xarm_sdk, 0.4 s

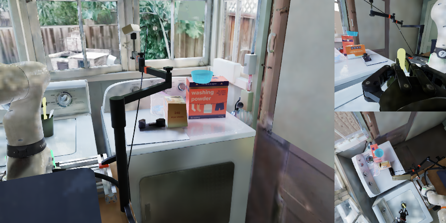R 393 -15 166, -62 -78 4, -78 62 2, 21. Camera -921 -194 565, 89 -30 -34, -32 -95 0
arm.set_servo_cartesian([393.4, -14.6, 166.2, 21.6, -87.3, 29.9])
arm.set_gripper_position(203)

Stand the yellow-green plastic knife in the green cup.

arm.set_servo_cartesian([390.6, -16.1, 163.2, 17.6, -88.0, 34.3])
arm.set_gripper_position(44)
